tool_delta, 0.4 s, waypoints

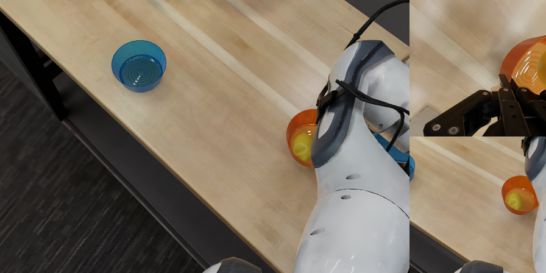R 273 921 389, -26 96 1, -96 -26 2, 4. Camera 1002, 0 92 40, 100 0 0

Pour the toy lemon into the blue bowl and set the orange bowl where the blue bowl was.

R466551503505500500496
